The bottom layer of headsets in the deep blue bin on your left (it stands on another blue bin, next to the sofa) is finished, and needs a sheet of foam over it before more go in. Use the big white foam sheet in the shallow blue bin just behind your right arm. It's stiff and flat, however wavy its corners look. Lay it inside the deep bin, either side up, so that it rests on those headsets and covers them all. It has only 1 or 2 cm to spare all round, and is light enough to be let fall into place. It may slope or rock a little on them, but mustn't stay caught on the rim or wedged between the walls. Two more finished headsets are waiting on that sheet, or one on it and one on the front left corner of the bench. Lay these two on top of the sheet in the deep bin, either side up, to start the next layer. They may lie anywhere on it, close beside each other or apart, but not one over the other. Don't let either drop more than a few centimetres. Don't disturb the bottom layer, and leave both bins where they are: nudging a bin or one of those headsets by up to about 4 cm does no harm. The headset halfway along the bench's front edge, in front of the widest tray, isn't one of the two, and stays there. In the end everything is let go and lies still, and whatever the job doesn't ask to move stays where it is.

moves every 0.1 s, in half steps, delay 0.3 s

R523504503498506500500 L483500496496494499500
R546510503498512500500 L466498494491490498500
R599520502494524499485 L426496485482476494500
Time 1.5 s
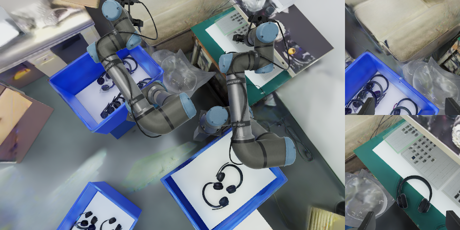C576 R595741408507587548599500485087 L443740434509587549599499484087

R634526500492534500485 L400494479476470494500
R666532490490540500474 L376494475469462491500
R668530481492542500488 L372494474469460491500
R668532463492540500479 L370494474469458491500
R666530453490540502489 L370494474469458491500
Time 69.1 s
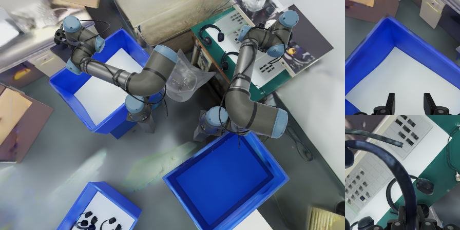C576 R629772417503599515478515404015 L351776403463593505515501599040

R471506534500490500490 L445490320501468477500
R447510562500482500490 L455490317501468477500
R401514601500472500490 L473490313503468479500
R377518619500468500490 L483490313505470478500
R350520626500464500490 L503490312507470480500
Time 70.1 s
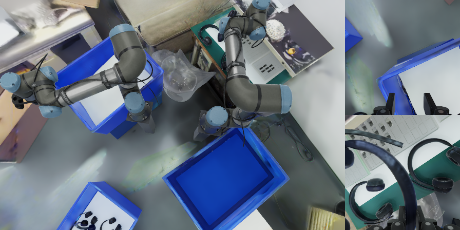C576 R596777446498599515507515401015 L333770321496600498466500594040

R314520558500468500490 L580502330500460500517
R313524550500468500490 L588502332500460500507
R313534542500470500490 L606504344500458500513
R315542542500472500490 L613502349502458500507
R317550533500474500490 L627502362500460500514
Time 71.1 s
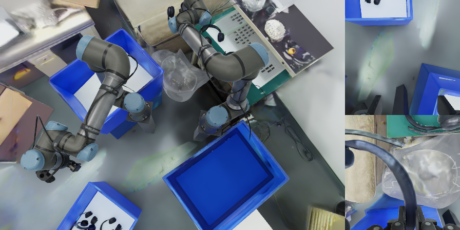C576 R512791470491599513553516416015 L374769248499600500417500555071

R314548472500476500490 L627502446500472500508
R314548465500476500490 L592502463500480500500
R318546454500476498490 L541502484502490500500
R318546448500478500490 L517502494
R321546435500478500490
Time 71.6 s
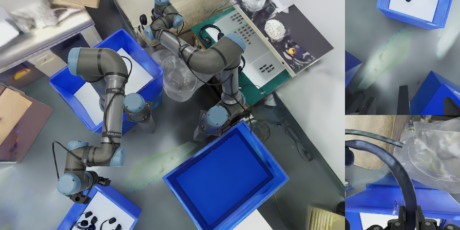C576 R469802467489599511568516429015 L407769230499600500404500530086

R324546430500478500490
R332544420500478500490
R337544416500478500490
R376536430500482500490
R409526448500488500490
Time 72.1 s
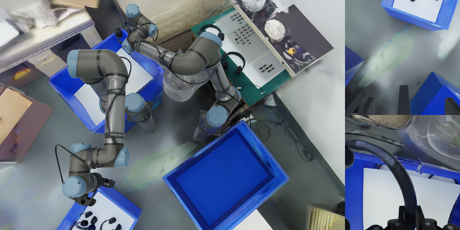C576 R428812454487599509580516442015 L411769228500600500404500527087

R461514475
R483506490
hold
hold
hold
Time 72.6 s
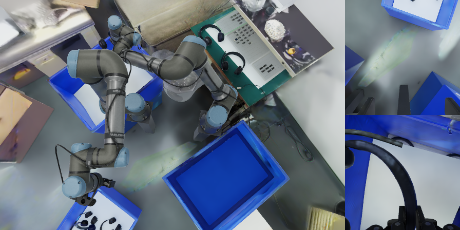C576 R406818441486599507586516451015 L411769228500600500404500527087

hold
R502524501
R500548500
R500598500
R500634500
R501662498
R501666498
R501668498
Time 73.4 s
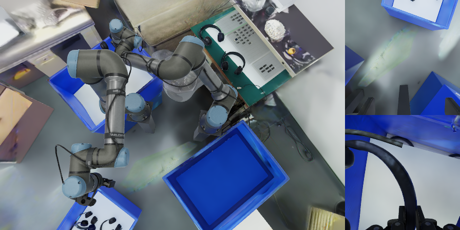C576 R406833441486599507586516451015 L411769228500600500404500527087

R502668500
R501664498
R501662498
R500648498
R498634500
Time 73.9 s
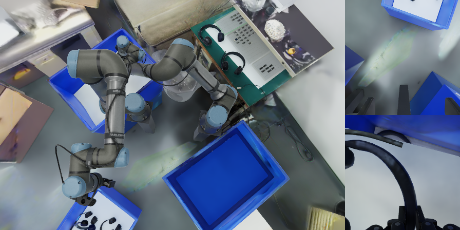C576 R406867441486599507586516451015 L411769228500600500404500527087

R498614500
R500602500
R500576498
R500560498
R500536500
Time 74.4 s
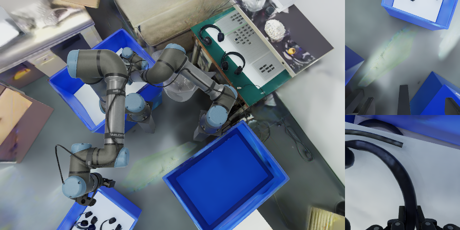C576 R406898441486599507586516451015 L411769228500600500404500527087

R498524500
R500510498
R500506498
hold
hold
